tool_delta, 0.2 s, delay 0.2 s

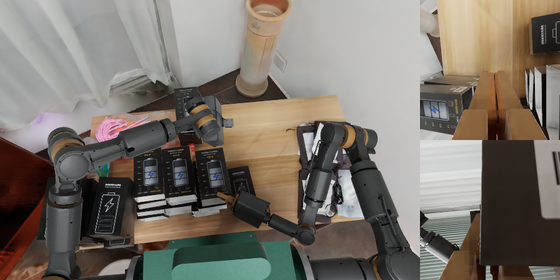R 28 884 233, -89 5 45, 1 100 -10, 2. L 29 854 459, 25 93 26, 7 25 -97, 0. Camera 1162, -1 90 44, 100 1 0

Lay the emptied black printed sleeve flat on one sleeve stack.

R501515502500500500540 L500503502500501500500
